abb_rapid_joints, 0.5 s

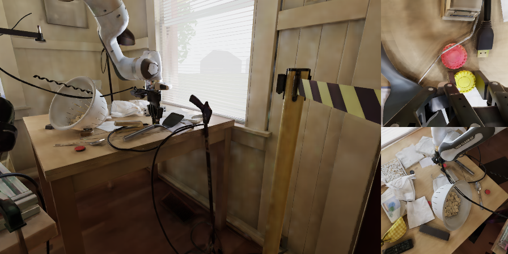R joints -11 51 14 -92 -19 141 32, 687 25 12, 1 0 -100, 33 95 0, 33. Camera -25 -707 283, 78 56 -28, 58 -81 0
MoveAbsJ [-10.8,50.5,14.4,-91.9,-18.7,140.8,32.4], vmax, fine, tool0;
g_MoveTo 33.0;

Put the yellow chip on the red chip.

MoveAbsJ [-13.8,40.4,17.0,-101.4,-18.2,139.6,29.4], vmax, fine, tool0;
g_MoveTo 15.1;
